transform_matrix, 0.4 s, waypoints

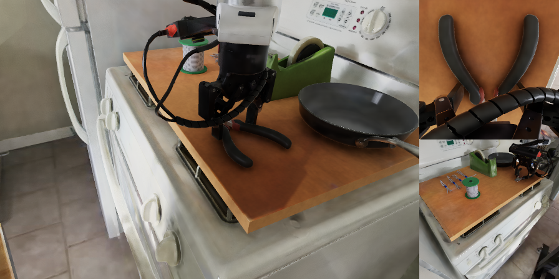R 491 -78 74, 0 0 -100, -100 6 0, 74. Camera 175 -368 336, 55 62 -56, 77 -64 5
matrix: -0.063 -0.998 0.004 0.491 -0.998 0.063 0.001 -0.078 -0.001 -0.004 -1.000 0.074; gripper: 0.074

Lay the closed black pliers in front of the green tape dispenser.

matrix: -0.063 -0.998 -0.003 0.491 -0.998 0.063 -0.004 -0.079 0.004 0.002 -1.000 0.077; gripper: 0.019
